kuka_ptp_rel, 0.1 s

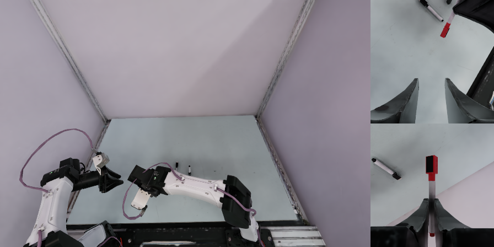R joints 70 113 99 -50 16 -90, 236 110 164, 41 30 -86, 31 84 44, 8. L joints 27 65 53 -74 64 71, 207 258 197, 45 -78 -43, -79 -58 22, 33. Camera -86 -54 864, 68 2 -74, -1 -100 -3

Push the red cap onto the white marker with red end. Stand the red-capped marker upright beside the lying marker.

R: PTP_REL {A1 -0.15, A2 2.62, A3 1.95, A4 -1.69, A5 2.30, A6 -1.70}
R: GRIP(0.0)
L: PTP_REL {A1 2.74, A2 -0.40, A3 0.28, A4 0.62, A5 -0.28, A6 -2.35}
L: GRIP(33.6)
